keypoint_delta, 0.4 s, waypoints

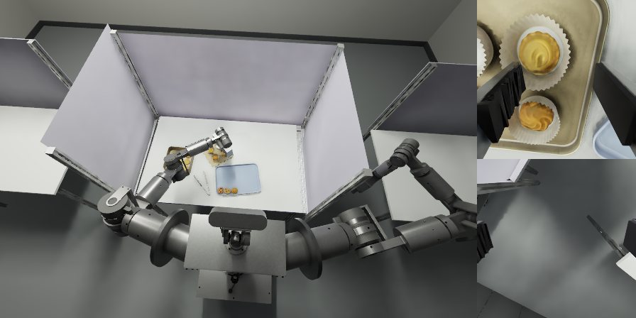R 635 1057 392, 0 100 1, 81 -1 58, 96. L -87 1368 753, 4 100 6, 60 3 -80, 49. Camera 1428, 1 89 46, 100 -1 0

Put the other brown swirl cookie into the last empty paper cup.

L544490370512499502479502482
